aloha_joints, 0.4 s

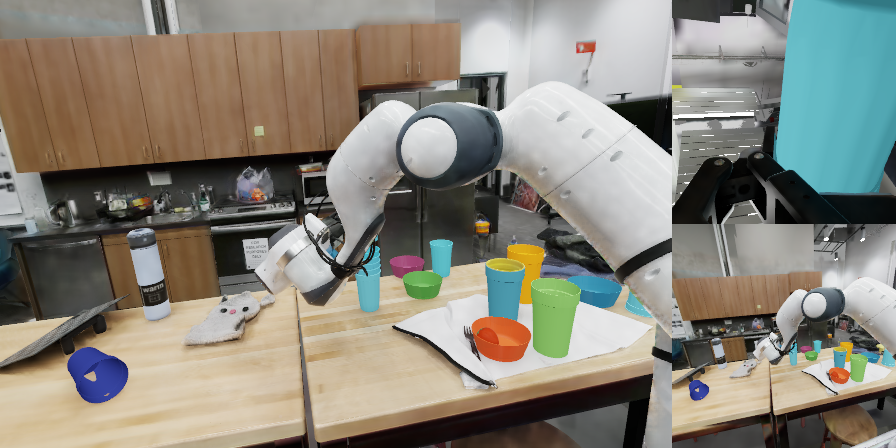R joints 37 44 0 -88 -98 66 118, 664 157 308, 38 -85 36, 93 34 -16, 71. Camera -199 452 489, 94 -23 -24, -26 -96 -8
[0.641, 0.771, 0.009, -1.539, -1.715, 1.144, 2.065, 0.81]

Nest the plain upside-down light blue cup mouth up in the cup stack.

[0.631, 0.871, -0.005, -1.414, -1.710, 1.102, 2.196, 0.36]
